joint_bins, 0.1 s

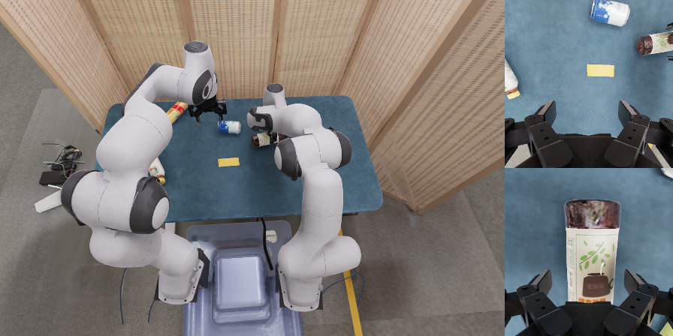R joints 11 36 2 -102 -1 136 -141, 639 -98 63, -2 0 -100, 94 35 -2, 85. L joints -20 -10 8 -119 2 109 -67, 495 151 357, 0 0 -100, 17 -99 0, 73. Camera -162 -34 1205, 47 1 -88, 5 -100 2

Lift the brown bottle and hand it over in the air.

128 129 128 128 128 129 128 255 128 128 128 128 128 128 128 220
